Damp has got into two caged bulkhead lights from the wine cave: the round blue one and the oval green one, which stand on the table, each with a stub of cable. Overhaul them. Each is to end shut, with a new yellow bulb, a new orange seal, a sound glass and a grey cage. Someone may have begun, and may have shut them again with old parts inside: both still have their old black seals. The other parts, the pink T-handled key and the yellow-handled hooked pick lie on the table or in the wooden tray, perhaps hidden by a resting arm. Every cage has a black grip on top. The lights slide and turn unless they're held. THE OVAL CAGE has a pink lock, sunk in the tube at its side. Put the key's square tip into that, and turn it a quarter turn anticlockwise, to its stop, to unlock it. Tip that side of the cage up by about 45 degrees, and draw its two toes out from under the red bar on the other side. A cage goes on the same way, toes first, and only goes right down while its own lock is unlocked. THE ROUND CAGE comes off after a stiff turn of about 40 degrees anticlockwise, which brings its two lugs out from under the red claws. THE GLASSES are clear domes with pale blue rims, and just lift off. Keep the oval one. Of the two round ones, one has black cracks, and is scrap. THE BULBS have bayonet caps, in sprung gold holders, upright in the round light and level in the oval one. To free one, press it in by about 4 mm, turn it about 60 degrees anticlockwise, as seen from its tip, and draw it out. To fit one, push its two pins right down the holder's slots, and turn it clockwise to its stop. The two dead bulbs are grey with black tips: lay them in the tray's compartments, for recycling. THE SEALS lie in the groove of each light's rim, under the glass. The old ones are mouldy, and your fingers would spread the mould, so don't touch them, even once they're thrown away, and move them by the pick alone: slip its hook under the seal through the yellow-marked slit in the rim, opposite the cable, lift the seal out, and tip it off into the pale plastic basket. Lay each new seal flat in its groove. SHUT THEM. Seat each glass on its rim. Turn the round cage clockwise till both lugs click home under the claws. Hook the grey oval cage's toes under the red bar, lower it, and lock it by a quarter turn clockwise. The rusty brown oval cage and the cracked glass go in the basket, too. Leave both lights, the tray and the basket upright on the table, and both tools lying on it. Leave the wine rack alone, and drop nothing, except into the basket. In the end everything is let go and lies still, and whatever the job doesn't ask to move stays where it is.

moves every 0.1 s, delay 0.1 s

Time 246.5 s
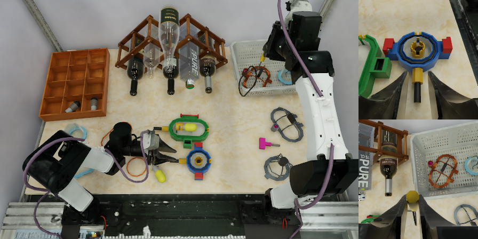C561 R568655399493547588598520497014 L492722334599514497497499400027

R525488528507490499490
R532487530507490499490
R528488527507492499490
R528490527507492499490
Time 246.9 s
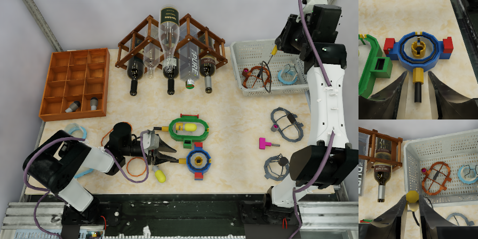C561 R578655405490545589598522500014 L492722334599514497497500400027

R527491526507491498490
R531488528508491498490
R537490529508492497490
R538492529508491497490
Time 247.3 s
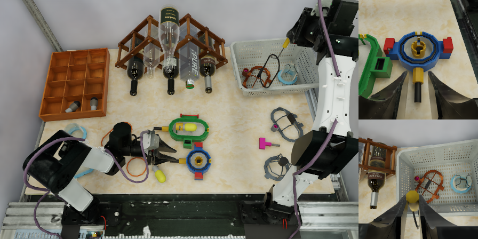C561 R588654411487542590597523504014 L492722334599514497497500400027

R530493525508491497490
R531494525509491497490
R532495524509491497490
R530491524510492496490
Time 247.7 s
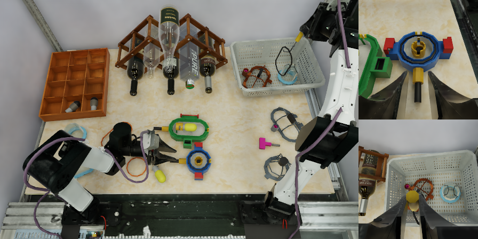C561 R599654418484539591597523508014 L492722334599514497497500400027

R532494528510492493490
R531499531509491491490
R521498525508492492490
R508511523503492487490
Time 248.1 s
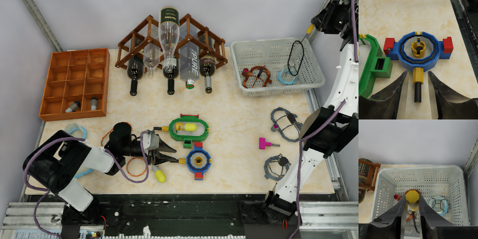C561 R609652426482532593597518513014 L492722334599514497497500400027

R496522521499494483490
R487523525498494477490
R483528528497495474490
R481533529496496472490
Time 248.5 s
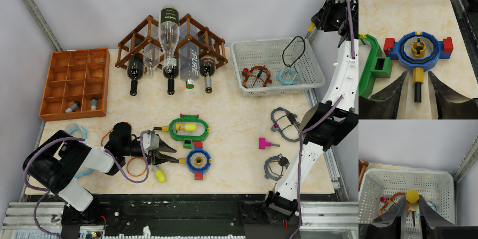C561 R609657431482534592598505517014 L492722334599514497497500400027

R485536527495497471490
R490533522496498470490
R492532517496498469490
R492531511497497468490
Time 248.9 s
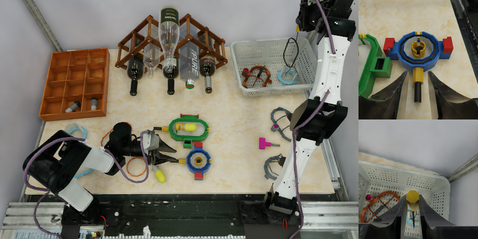C561 R600664438486542590596483522014 L492722334599514497497500400027

R491523507500495467490
R489505503504494466490
R489483502509493465490
R489469503513492464490
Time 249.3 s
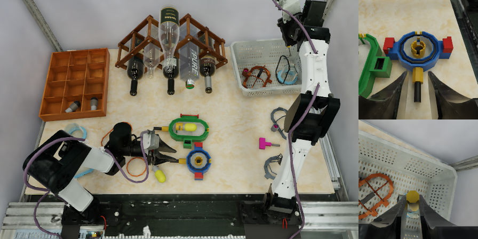C561 R595684438493556582587464533014 L492722334599514497497499400027

R488471504513492465490
R488479504511492465490
R489486505509493466490
R489490504508493466490
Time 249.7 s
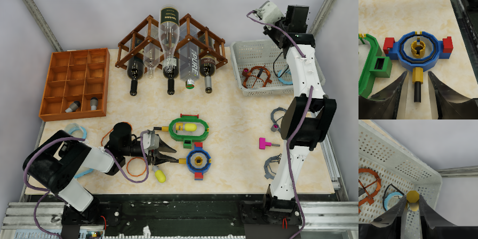C561 R588683437500553585569439539014 L492722334599514497497499400027

R489490504508493467490
R493489501510492467490
R496487500512492468490
R499488498514491468490
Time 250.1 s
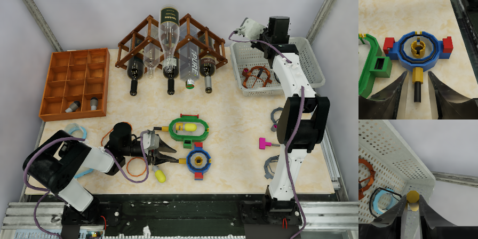C561 R583690436506554584546424545014 L492722334599514497497499400027

R499487499515491468490
R497486501516490468490
R495486502517489469490
R494486502517489469490
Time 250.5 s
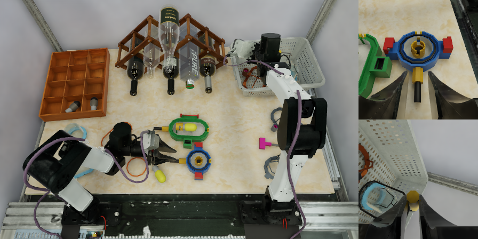C561 R581698433510548587519413546014 L492722334599514497497499400027

R495485501517489469490
R494484501517489469490
R493483501517489469490
R495478503515492477490
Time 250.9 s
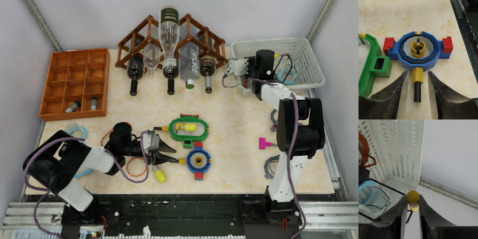C561 R580705430510541591491410542014 L492722334599514497497499400027

R496474505513495484490
R498467507511498491490
R499466506509499494490
R499467504506500496490
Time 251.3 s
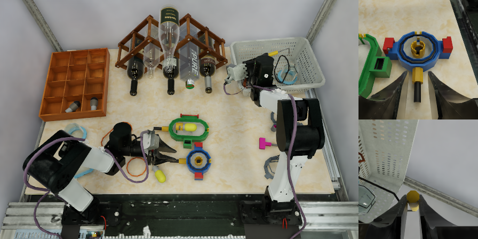C561 R579702430510533594476409534014 L492722334599514497497499400027

R499467504506500497490
R498465504506500497490
R499464505506500497490
R499465505505500497490
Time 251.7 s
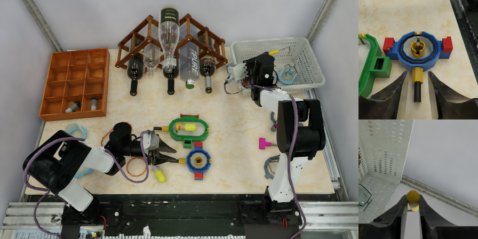C561 R579700430510532594475409533014 L492722334599514497497499400027

R499465505505500497490
R499466504505500498490
R499468504505500498490
R499471504505500498490
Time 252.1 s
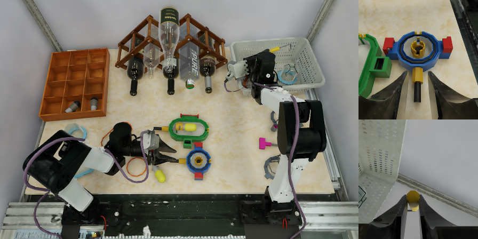C561 R579697430510531594475409533014 L492722334599514497497499400027

R499473505505500498490
R499475505505500498490
R499475505505500498490
R499475504505500498490
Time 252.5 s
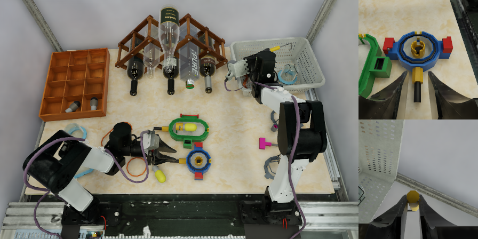C561 R579696430510532594475409533014 L492722334599514497497499400027

R499475504505500498490
R499477504505500498490
R499483502503500498490
R500493501
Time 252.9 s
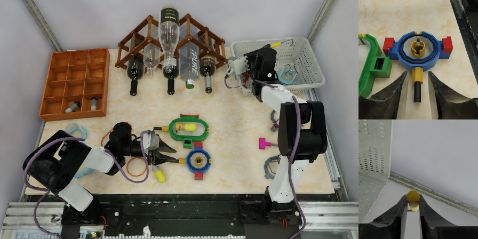C561 R578691431510528595474408530014 L492722334599514497497499400027

hold
R500505500
R500505500
R500505500
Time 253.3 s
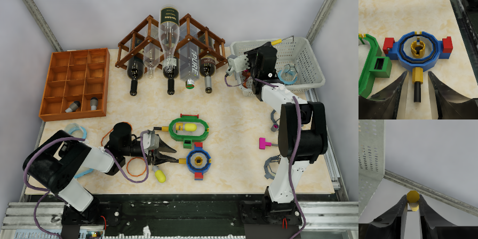C561 R578689432511527596473408529014 L492722334599514497497499400027

R500504500
R500504500
R500503500
R500503500
R500503500
R500503500
R500503500
R500503500
R500503500
R500503500
R500503500
R500503500
R494505487500502507490
R488507473500504515490
R488507473500504515490
R486499467503505519490
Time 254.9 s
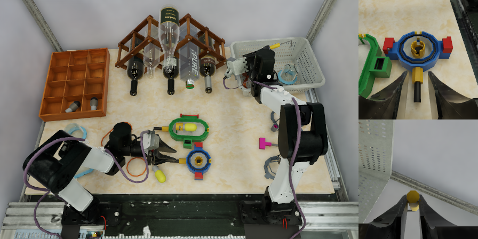C561 R576693428510530595477408532014 L492722334599514497497499400027

R488494465505507522490
R493497469504507520490
R490498466504508522490
R489499465504509524490
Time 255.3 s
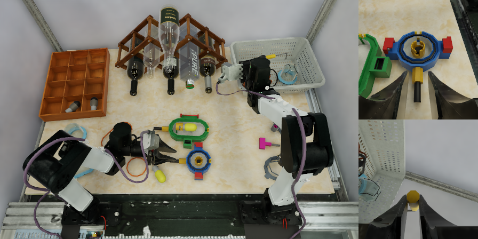C561 R571693419509531595492405531014 L492722334599514497497499400027

R492503469502508520490
R490503466502508522490
R490505464502508524490
R493509468500507520490
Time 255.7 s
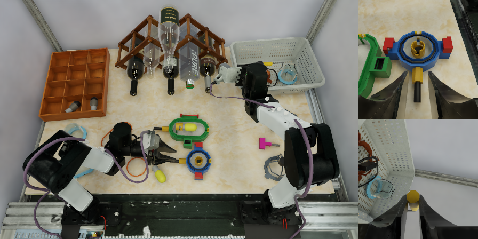C561 R567692410509529595511405529014 L492722334599514497497499400027

R490509465500508522490
R489509464500509524490
R492512468499508520490
R491512464499508521490
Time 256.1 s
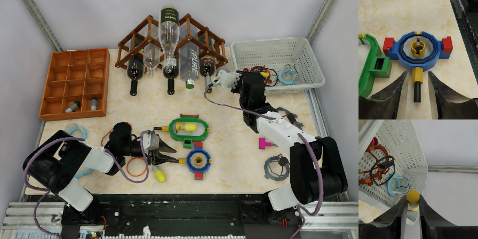C561 R563693400508530595529408527014 L492722334599514497497499400027

R491512463500509523490
R493514468499508519490
R490513465499508521490
R491513464499509523490
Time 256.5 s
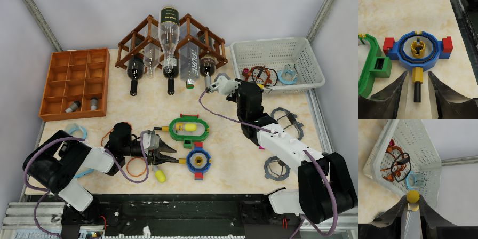C561 R558693391507530595546414524014 L492722334599514497497499400027

R494515468498508519490
R492515465498509521490
R491515463498510523490
R493517468497509519490
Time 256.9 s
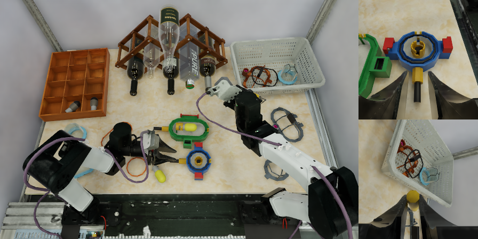C561 R554694382506530595562424520014 L492722334599514497497499400027

R492517465497509520490
R494517463497510522490
R496519469497509518490
R493519465497509519490
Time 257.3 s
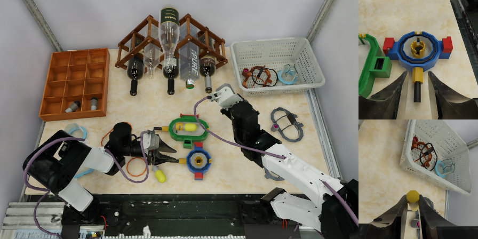C561 R549695372504531595576437517014 L492722334599514497497499400027

R494518464497511521490
R496519469497510517490
R495518465497510518490
R497519464497512520490
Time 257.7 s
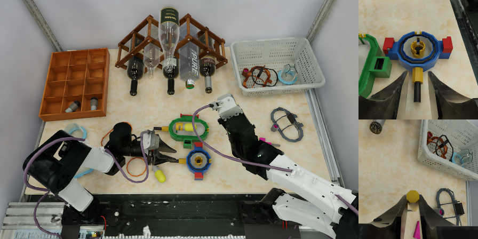C561 R544696362501531595587453515014 L492722334599514497497499400027

R499519470496511515490
R497519466497511517490
R498520465497513518490
R501518470497512515490
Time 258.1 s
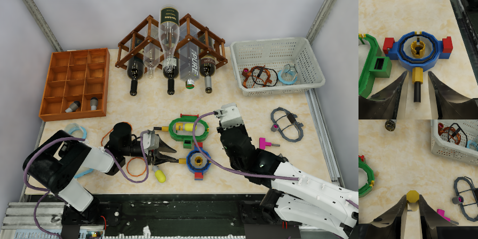C561 R540698353499532595595470511014 L492722334599514497497499400027

R500517467498512516490
R504515470498513516490
R504512473499513514490
R503513478500511513490
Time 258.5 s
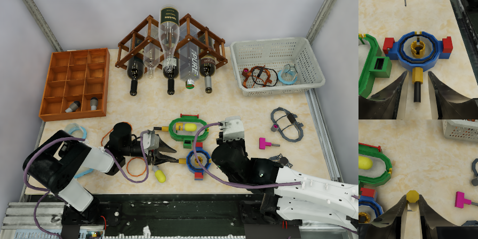C561 R535702342497535594599486508014 L492722334599514497497499400027

R505512486501512510490
R505514490502511508490
R506510494502509504490
R508509498502508502490
